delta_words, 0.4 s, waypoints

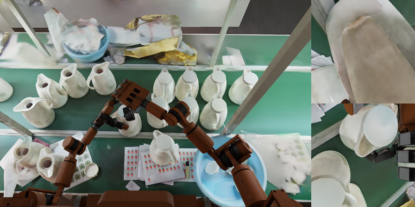R -150 1035 501, 20 96 -17, -3 -17 -98, 90, tips -130 -40 141, -194 -140 124, -172 -172 123, -146 -198 111. L -183 1145 493, 76 42 -50, 14 63 76, 89, tips -127 32 146, -188 153 115, -162 182 115, -131 202 103. Camera 1271, -1 88 47, 100 2 0

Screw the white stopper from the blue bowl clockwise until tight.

R left 1 down 2 away 5 tipaway 2 ccw 6 tipleft 2 close 1t500499499i500500500m500500500r500500500 L close 2t500500500i500500500m500500500r500500500
